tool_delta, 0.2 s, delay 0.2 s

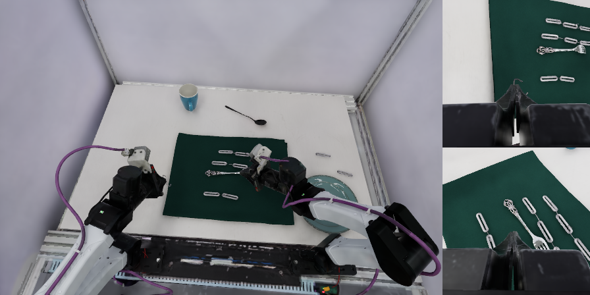R 83 797 421, -79 29 55, 56 -2 82, 0. L -181 783 384, 28 52 81, 94 -33 -11, 1. Camera 930, 1 84 55, 100 -1 0

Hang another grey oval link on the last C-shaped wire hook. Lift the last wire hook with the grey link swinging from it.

R549477539489527504500 L539553505480526518499
